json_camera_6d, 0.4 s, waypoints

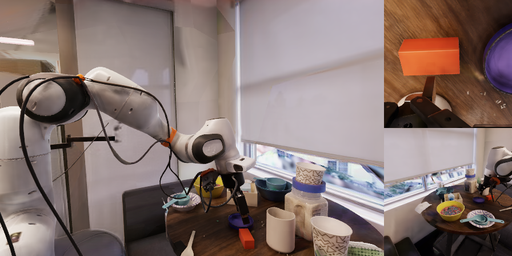R 174 301 639, 27 96 3, 2 -4 100, 80. Camera 407, -2 -100 -7
{"arm": {"position": [0.174, 0.301, 0.639], "rotation": [-0.964, 0.264, 0.033, 0.024, -0.038, 0.999], "gripper": 0.080}}

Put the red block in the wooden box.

{"arm": {"position": [0.167, 0.312, 0.591], "rotation": [-0.973, 0.229, -0.021, -0.037, -0.067, 0.997], "gripper": 0.081}}
